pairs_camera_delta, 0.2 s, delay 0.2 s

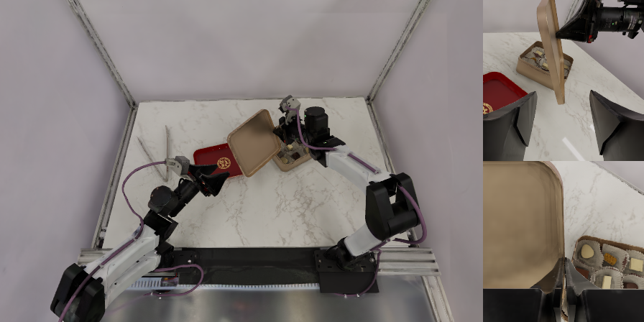R 124 -111 952, -64 -39 67, 72 -60 35, 2. L -72 29 840, 66 -71 23, 63 36 -69, 60. Camera 974, -3 -51 -86

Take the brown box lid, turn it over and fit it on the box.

R: position x=-11 y=-20 z=-29 rotation rx=+4.5 ry=-3.3 rz=+0.4 grip=-2 | L: position x=+0 y=+0 z=+0 rotation rx=+0.0 ry=+0.1 rz=+0.0 grip=+1
